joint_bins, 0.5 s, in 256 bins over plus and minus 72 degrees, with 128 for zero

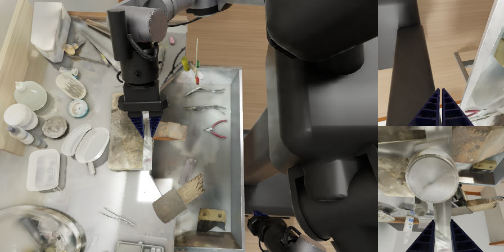R joints -62 -39 36 -102 -86 79 55, 359 45 104, -2 58 -82, -99 -11 -5, 21. L joints 44 65 -33 -121 42 16 -18, 9 226 -181, 19 -39 -90, 98 1 21, 5. Camera 238 252 780, 2 -33 -94, -100 -5 0

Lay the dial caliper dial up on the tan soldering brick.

106 139 144 159 140 144 139 0 129 123 131 128 123 133 128 10
